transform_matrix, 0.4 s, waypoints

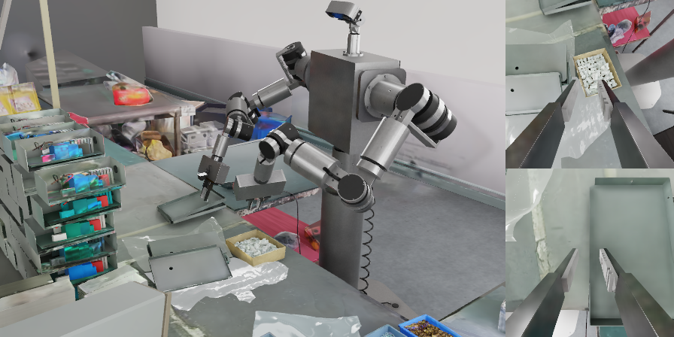R 461 -270 101, 38 9 -92, 21 -98 -1, 24. L 406 143 226, -5 -55 -83, -100 6 3, 22. Camera 951 1612 924, -32 -88 -34, -94 35 0
right matrix: 0.901 0.209 0.380 0.461 0.189 -0.978 0.089 -0.270 0.390 -0.008 -0.921 0.101; gripper: 0.024
left matrix: -0.032 -0.998 -0.052 0.406 -0.831 0.055 -0.554 0.143 0.555 0.026 -0.831 0.226; gripper: 0.022

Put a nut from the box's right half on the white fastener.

right matrix: 0.865 0.350 0.360 0.420 0.325 -0.937 0.129 -0.133 0.383 0.005 -0.924 0.070
left matrix: -0.032 -0.998 -0.052 0.406 -0.831 0.055 -0.554 0.143 0.556 0.025 -0.831 0.226
